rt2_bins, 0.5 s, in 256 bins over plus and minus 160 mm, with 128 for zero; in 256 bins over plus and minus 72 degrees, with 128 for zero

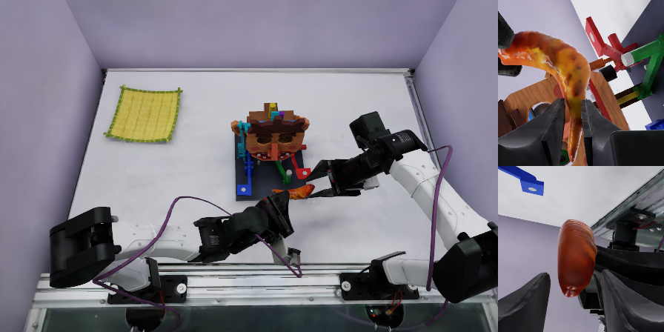R 202 -116 192, 3 55 -83, -96 -21 -17, 37. L 184 -49 164, 52 -77 -37, -7 40 -91, 14. Camera -164 54 954, 49 -2 -87, -2 -100 1

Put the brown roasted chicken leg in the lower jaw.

0 128 123 136 128 127 128 141 128 128 128 128 128 128 255
